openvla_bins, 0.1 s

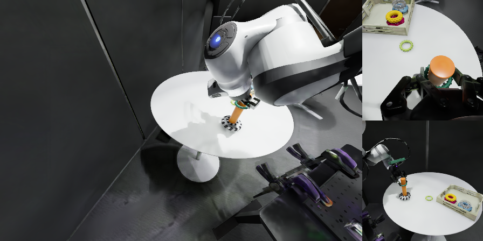R 275 -80 475, 60 22 77, 54 60 -59, 62. Camera 437, 1 -69 -72

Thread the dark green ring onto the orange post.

128 135 135 128 128 128 66
